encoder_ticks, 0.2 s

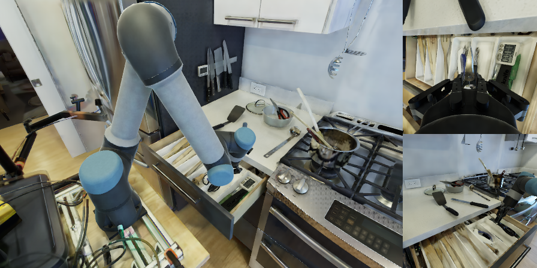R joints -220 -64 130 -146 -66 -49, 459 -86 -24, 14 41 -90, 15 -91 -39, 31. Camera -62 -504 641, 55 60 -58, 72 -69 -3
-461,1317,3529,386,1294,1487,31

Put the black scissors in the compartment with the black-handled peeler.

-456,1342,3522,365,1295,1492,0
